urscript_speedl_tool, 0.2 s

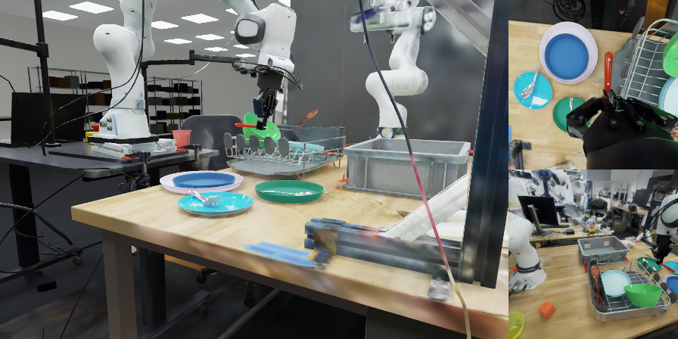R 22 61 1110, -18 98 8, 44 1 90, 12. Camera 237, 0 18 98, 100 0 0

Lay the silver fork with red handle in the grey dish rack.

speedl(in_tool([0.026, 0.257, -0.031, 0.10, -0.07, 0.02]), a=5)
rq_move(255)
